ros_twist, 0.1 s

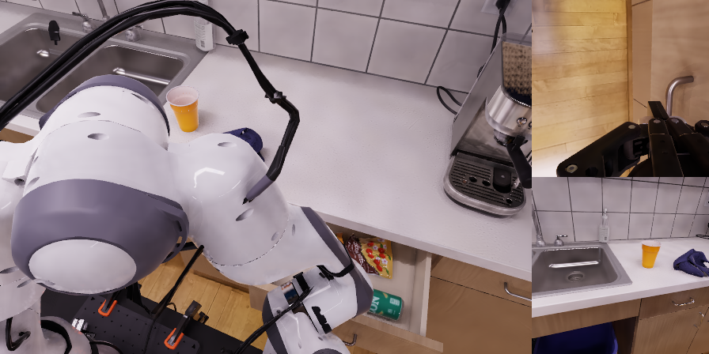R 255 -408 81, 37 4 -93, 93 3 37, 0. Camera 3 -385 942, 59 24 -77, 38 -92 0

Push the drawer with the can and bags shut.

twist: {linear: {x: 0.043, y: 0.005, z: -0.008}, angular: {x: -0.01, y: -0.07, z: -0.03}}
gripper: {position: 0.000}
